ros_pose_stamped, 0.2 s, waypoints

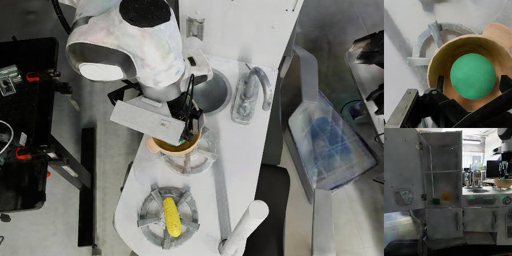R 727 -177 359, 7 -3 -100, -88 47 -8, 70. Camera 739 -531 1038, 4 46 -89, 100 -7 0
pose: {position: {x: 0.7270, y: -0.1767, z: 0.3587}, orientation: {x: -0.513, y: 0.858, z: -0.034, w: 0.022}}
gripper: {position: 0.0696}

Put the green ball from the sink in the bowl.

pose: {position: {x: 0.7085, y: -0.1758, z: 0.4173}, orientation: {x: -0.513, y: 0.858, z: -0.028, w: 0.017}}
